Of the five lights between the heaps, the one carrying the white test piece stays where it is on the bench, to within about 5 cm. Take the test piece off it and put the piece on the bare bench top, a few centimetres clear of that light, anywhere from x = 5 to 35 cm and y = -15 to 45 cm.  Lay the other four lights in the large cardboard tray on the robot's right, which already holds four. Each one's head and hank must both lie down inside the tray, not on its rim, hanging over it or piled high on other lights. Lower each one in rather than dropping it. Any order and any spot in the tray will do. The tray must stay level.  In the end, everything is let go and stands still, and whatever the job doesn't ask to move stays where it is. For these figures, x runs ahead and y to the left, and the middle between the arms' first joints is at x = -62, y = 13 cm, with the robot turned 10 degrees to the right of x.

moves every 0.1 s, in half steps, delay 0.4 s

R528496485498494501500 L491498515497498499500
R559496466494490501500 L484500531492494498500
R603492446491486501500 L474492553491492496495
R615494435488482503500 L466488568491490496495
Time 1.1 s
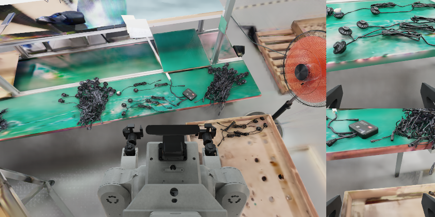C560 R565793388499536593600500501089e561781229 L442794389499538592600500501089e450782231

R619494430488480503500 L462488575489488497493e490532598
R619494430488478503500 L462486580488488496500e489528608
R616496429488478503500 L462484584486490497494
R622500430485480502500 L456484585486488497500
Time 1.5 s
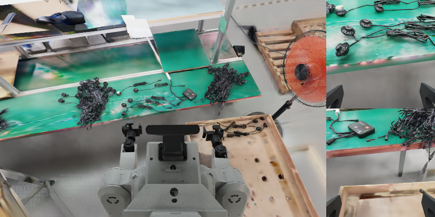C560 R575791384491536593600504508089e568779226 L440794393497543590600500503087e449784236

R619500430486480504500 L459484586488488496494
R620498431488480503500e563460485 L461486585487488494500e492508617
R621498433488480503500e553468495 L461486582485490495493e405494605
R623496437487482506500 L462486584486490497495
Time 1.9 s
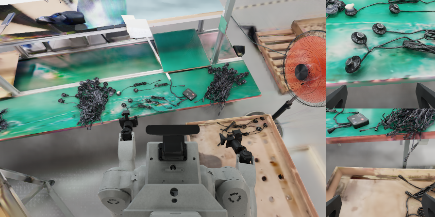C560 R602786370474541587597510524089e590769217 L431793409490552584599500512078e448790258

R621496438487480506500 L447490586481490500493e318462604
R625492435486478504500e565470519 L433492597477486500500e321448626
R629492435488480503500e554484530 L428484608477486500494e342438641
R625490444490484506500 L423478615477484500500e366430652
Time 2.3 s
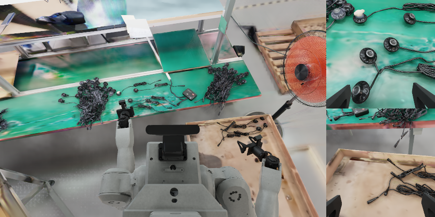C560 R626783357460545580591516537089e604760215 L424790424486559579598496520069e443791278

R617494442490484506500 L421476609478484502495e394430645
R622488442489482505500e572462538 L427476599479484501500e421434631
R601488455490486504500e556474538 L442478582484488500500e447444605
R578496471492492502500 L454482566488490500500e464454583
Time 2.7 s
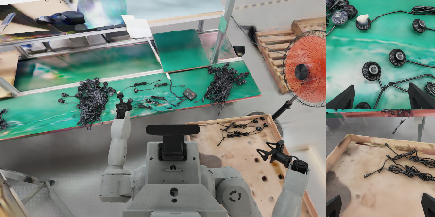C560 R650780344446548569584523550089e617754219 L419791435483567572597497525060e424786292

R534500486496494500500 L472484538496494500500
R513500494 L489492513
L502508496
L504508495
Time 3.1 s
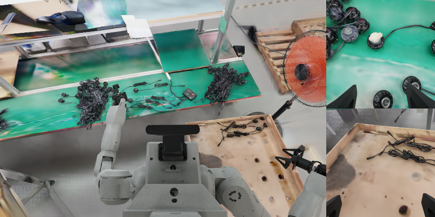C560 R672778333436548560576529558089e628748224 L410789449478574563594500533056e412778309

R499504498 L504506500
L503502501
hold
hold
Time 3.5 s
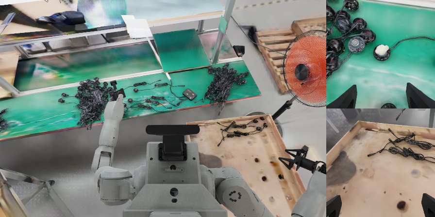C560 R675778332435549558575530559089e631746226 L406786452476574562594501535056e409774315

hold
L493520523
L483538545
L468556571
L453558588e472448569
L452554574e473450563
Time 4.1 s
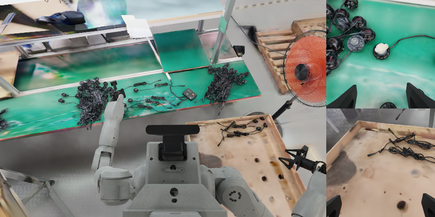C560 R674778332435549558575529559089e631746226 L407788453477575562594500535056e409774316

L458546558
L466536537
L479532520
L495520508500500500460
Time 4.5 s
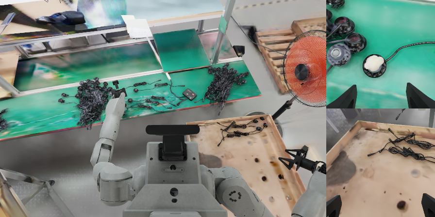C560 R674778332435549558575530559089e631746226 L405802465478576562594500533056e408769324

L498506504500500500460e493492504
L499498503500500500460e492494502
L499496503500502500468
L494496501500500500468
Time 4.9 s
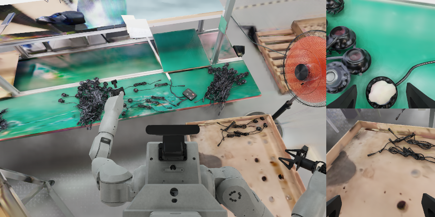C560 R674778332435549558575530559089e631746226 L399808472477575562594500535056e407765330

L491496501500500500468
L496498500
L496498500
hold
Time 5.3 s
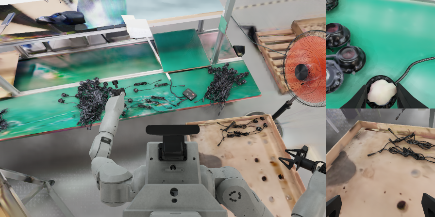C560 R674778332435549558575529559089e631746226 L401810472477575562594500534033e407764330

hold
hold
L500472500
L500444500
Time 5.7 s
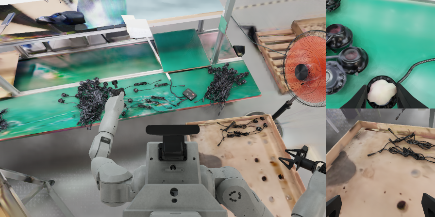C560 R674778332435549558575529559089e631746226 L400810472477575562594500534033e406764330

L497440544505500501490
L495456588508500502490
L491486608509498504490
L502508611508500502490e554434603
L510532574e549452576
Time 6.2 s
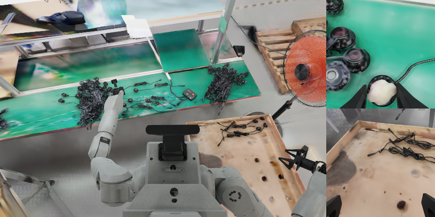C560 R674778332435549558575529559089e631746226 L400805473478576561594500534033e406763332

L504546542e541472548
L501550513
L505550501
L509532499500500500518
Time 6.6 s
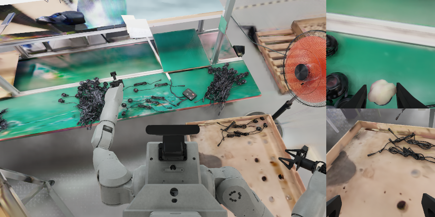C560 R674778332435549558575529559089e631746226 L397803490476572565594500534033e411754345

L509512499500500500518
L509496504502500499516
L507498503
L505500501
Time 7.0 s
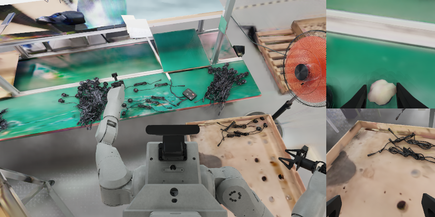C560 R674778332435549558575529559089e631746226 L396811493476572565594500535033e416751351

L505498501
L505500501
L503500501
hold
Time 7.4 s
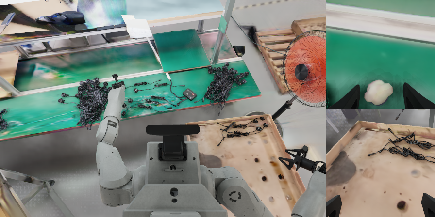C560 R674778332435549558575529559089e631746226 L397814492476572565594500535049e417751351

hold
hold
L501470495
L503442489
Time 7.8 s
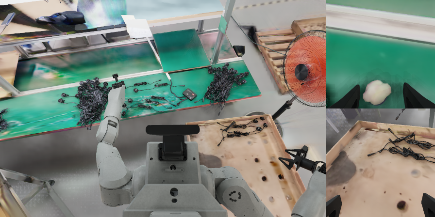C560 R674778332435549558575529559089e631746226 L397814493476572565594500535049e417751351

L519414477498514504500
L515408460492522510500
L526434454488536515500
L536468455487544517500
L540488454484548519500
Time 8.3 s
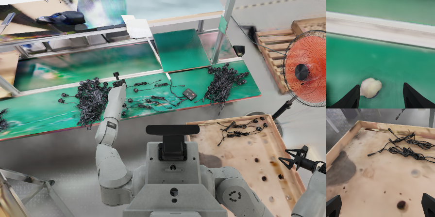C560 R674778332435549558575529559089e631746226 L401806492477572565595500533049e414752349

L538492455484546519500
L533486461485546521500e427440495
L534472467488546519500e429426506
L531462470488546519500
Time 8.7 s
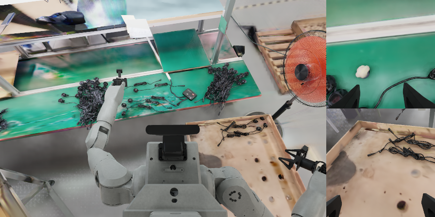C560 R674778332435549558575529559089e631746226 L410794484489576564599510506049e402751342

L525460473488544519500
L531466474488544519500
L541472470486546520500
L542472469488546519500e476418529
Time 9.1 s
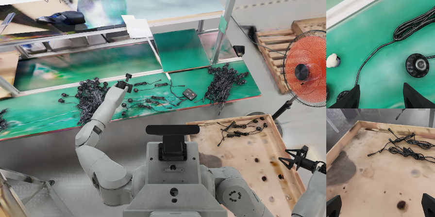C560 R674778332435549558575529559089e631746226 L422797474500583555593520469049e390742341

L544468473487546517500e482416532
L545466470487550517500e488416533
L548464468486556520500e496418535
L555466464485558521500e506426536
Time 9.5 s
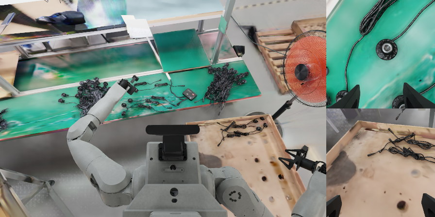C560 R674778332435549558575529559089e631746226 L431794467506589545575525439049e384730344

L558468465485558521500e514436538
L561468470486554520500
L568470473487550517500
L560474472489548516500
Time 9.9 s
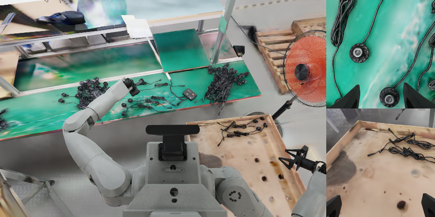C560 R674778332435549558575529559089e631746226 L440792459509594533550524417049e382717350

L555478471488546515500e528498523
L545482477489538513500e524518513
L536500478492528510500
L516518476491514505500
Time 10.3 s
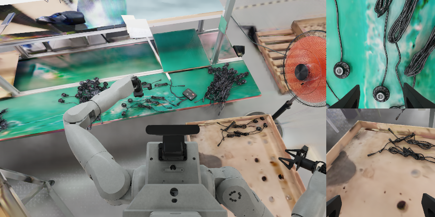C560 R674778332435549558575529559089e631746226 L451788451506598518512517402049e386708356

L504510491e502510499
hold
hold
L496504498
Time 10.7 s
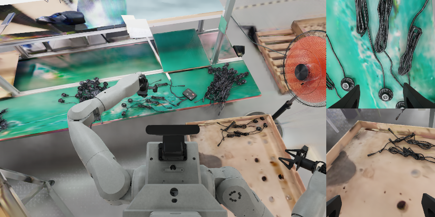C560 R674778332435549558575529559089e631746226 L459784447502599511487511401049e390707360

L495504499
L497502499
hold
L485514476500508500505
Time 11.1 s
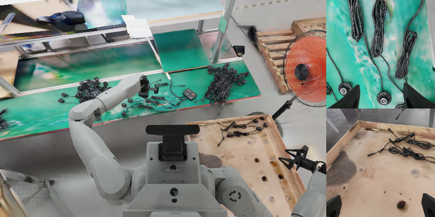C560 R674778332435549558575529559089e631746226 L461785447502599510486510402049e390708359

L471528452501514502505
L461538440498514501505
L458540443498512501500e455540450
L477522470500508500500e475536466
L493514481e489522481
L498510489
hold
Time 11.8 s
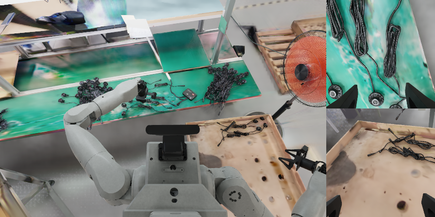C560 R674778332435549558575529559089e631746226 L456789439502599510477510403055e385709355

hold
hold
L505522501
L510544505
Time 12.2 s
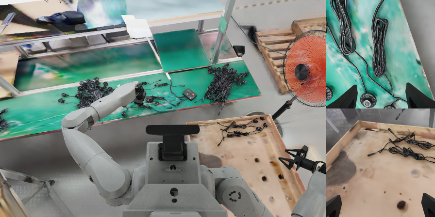C560 R674778332435549558575529559089e631746226 L453792436502600510476510404055e382714351

L516574507500500500492
L519594505498500501492e537564503
L514590501496500500494e535566500
L513582494
L508562498
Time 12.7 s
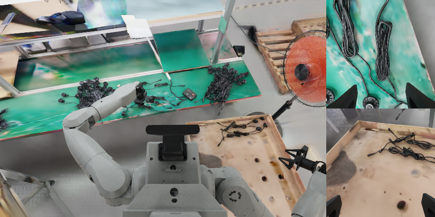C560 R674778332435549558575529559089e631746226 L454795437503599511475511404054e384716352

L503542505
L503520505502500499460
L501508502502500499460
L500502500500500500469
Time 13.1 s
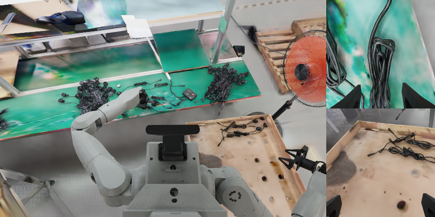C560 R674778332435549558575529559089e631746226 L456812437502600509475509404047e389725352

L499502498500500500478
L500502500500500500478
L498502501500500500478
hold
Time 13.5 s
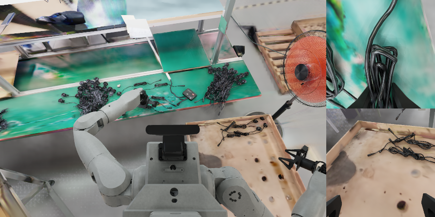C560 R674778332435549558575529559089e631746226 L456815438502599510475510404023e391727352

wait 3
L493472497
L487444494
L465406489504500500490
L441378496511498498490
L418382489513496499490
L436428492511496498490e442474456
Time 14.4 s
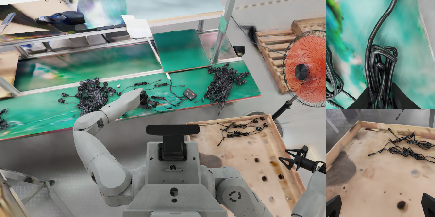C560 R674778332435549558575529559089e631746226 L457813437503600509474509404023e389726351

L431440483509498499490e443480446
L459470478
L462438476506500499490
L453398489511498498490
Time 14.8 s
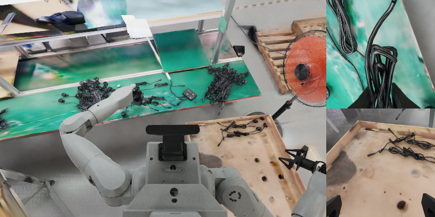C560 R674778332435549558575529559089e631746226 L447793435504599515474516405023e378717345

L468366494512498497490
L476356507514496496490
L488390507510498496490
L497422499506500499490
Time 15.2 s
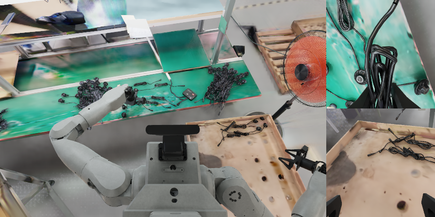C560 R674778332435549558575529559089e631746226 L439784431504598519474519405023e370714337

L498460501e497496495
L502484499e499506498
hold
L498504497
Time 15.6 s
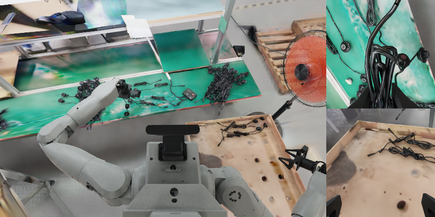C560 R674778332435549558575529559089e631746226 L434762431506597525476526407023e364706332

hold
L497496502
L497496502
L498496501
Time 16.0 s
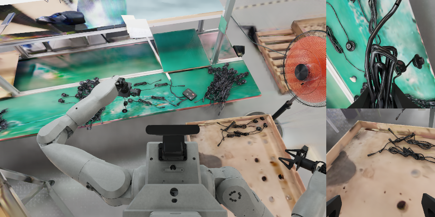C560 R674778332435549558575529559089e631746226 L435758431507596527475527407023e364706332

hold
hold
hold
hold
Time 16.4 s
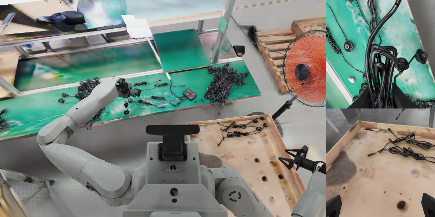C560 R674778332435549558575529559089e631746226 L435758431506596526475527407023e364706332

hold
hold
hold
hold
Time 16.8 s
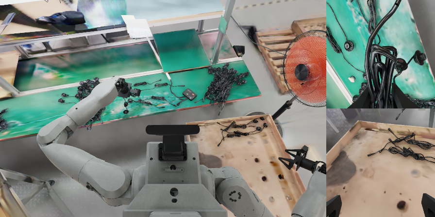C560 R674778332435549558575529559089e631746226 L435758431506596526476527407023e363706332

L486516511497498499490
L470532520496496500490
L461546524493494500490
L462552523493494500490
L469554522493494500490
L472552524493494500490
L487554517493494500490
L502556511493494500490
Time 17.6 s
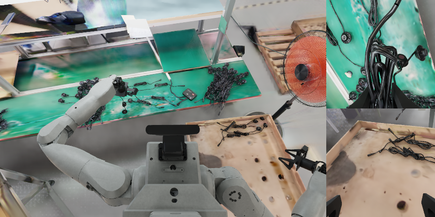C560 R674778332435549558575529559089e631746226 L427762435504597525479525405023e364707332

L519554500493496500490
L529554494493496500490
L533550492493496500490
L530546496495496499490
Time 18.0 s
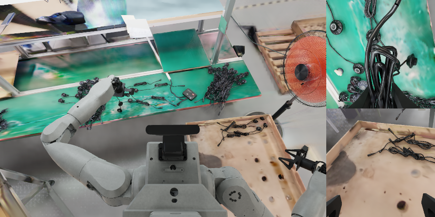C560 R674778332435549558575529559089e631746226 L421771439502598521484521403023e366709334

L521530496e514524508
L511516495e508518502
L506510494
L503506498
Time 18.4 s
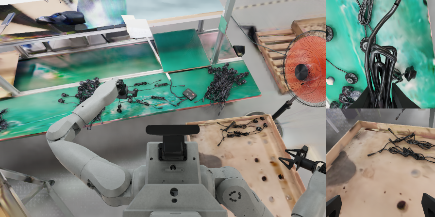C560 R674778332435549558575529559089e631746226 L425780439501599517487517402023e369713337

L504504500
L504502500
hold
hold
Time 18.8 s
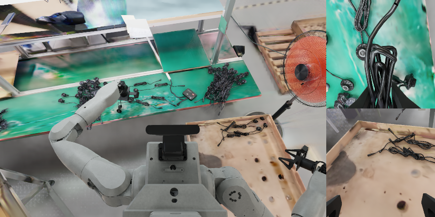C560 R674778332435549558575529559089e631746226 L426783438502599516488516402023e370716337

hold
hold
hold
hold
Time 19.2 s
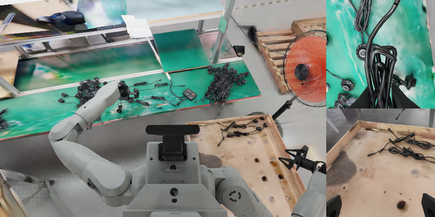C560 R674778332435549558575529559089e631746226 L427783438502599516488516402023e370716337

L525502499
L548504499
L572504498502502499490
L580506496
L581500495504502500490
L580496493504502500490
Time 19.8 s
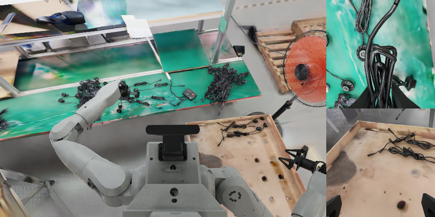C560 R674778332435549558575529559089e631746226 L428783439501599516489516402023e371716338

L574470487509506499490
L567448483511510498490
L551424480514512496490e493490497
L537410484515510498490e489486493
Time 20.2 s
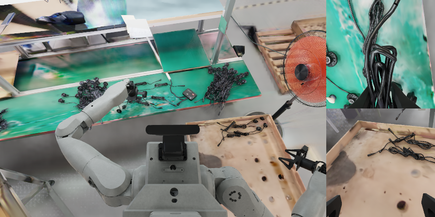C560 R674778332435549558575529559089e631746226 L442783439502598518489518402023e376718343

L521426485513506499490
L517448485509506499490
L506474491
L498490497
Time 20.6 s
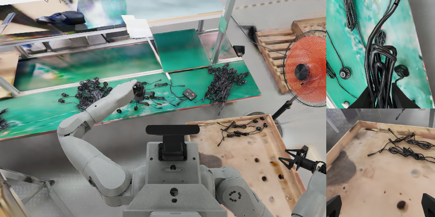C560 R674778332435549558575529559089e631746226 L456773435505597525483525405023e377717345

L496496500
L496498500
L497498499
hold
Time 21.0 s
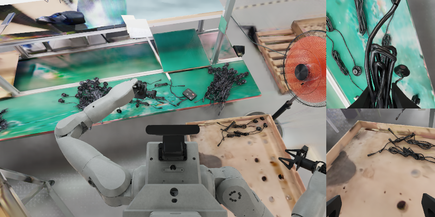C560 R674778332435549558575529559089e631746226 L459764433507595529480530407023e376715344

hold
hold
hold
hold
